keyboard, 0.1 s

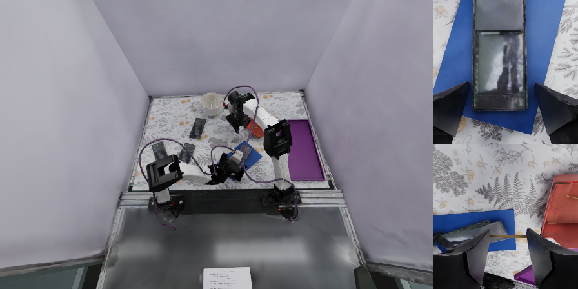R 86 841 567, -10 98 17, 81 -2 59, 51. L 43 929 363, 45 61 65, 82 0 -57, 92. Camera 952, -5 87 48, 100 6 0

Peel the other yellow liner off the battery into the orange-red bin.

R> d19 r1 w17 e1 x4 L> r2
